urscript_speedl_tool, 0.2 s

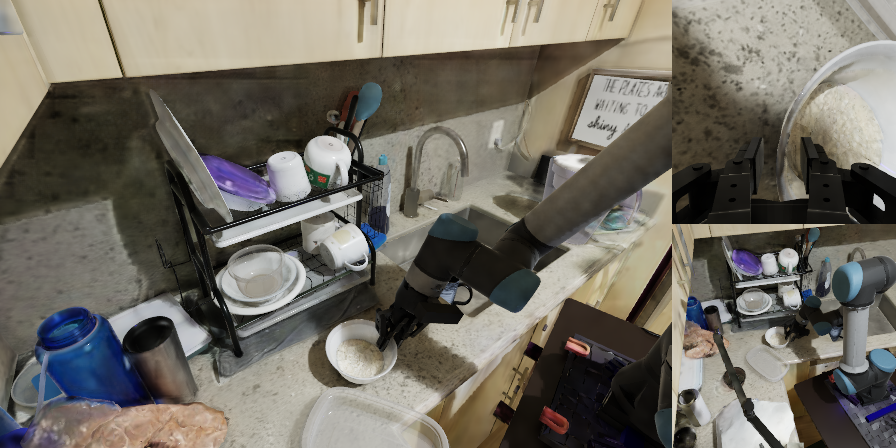R 107 578 463, -37 92 -12, -88 -39 -29, 26. Camera 632, -1 52 85, 100 1 0

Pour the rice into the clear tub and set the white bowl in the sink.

speedl(in_tool([-0.006, 0.002, -0.002, -0.02, 0.00, 0.00]), a=5)
rq_move(255)
